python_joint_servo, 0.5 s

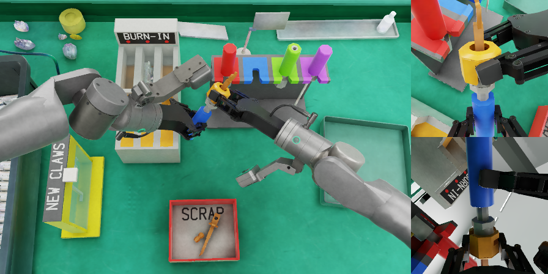R joints 20 42 -49 -95 -99 -1 -15, 491 -27 232, 63 78 -7, -57 52 64, 36. L joints -90 40 115 -96 -90 25 -4, 462 18 174, 27 -59 -76, -86 -51 9, 26. Camera 155 24 838, 38 -3 -93, -2 -100 2
right.servo_j([0.353, 0.731, -0.852, -1.651, -1.722, -0.020, -0.256])
right.gripper.move(0.036)
left.servo_j([-1.568, 0.700, 2.015, -1.682, -1.566, 0.429, -0.072])
left.gripper.move(0.026)

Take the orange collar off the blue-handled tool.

right.servo_j([0.418, 0.807, -0.781, -1.685, -1.629, -0.121, -0.260])
right.gripper.move(0.000)
left.servo_j([-1.568, 0.699, 2.018, -1.681, -1.566, 0.430, -0.072])
left.gripper.move(0.000)
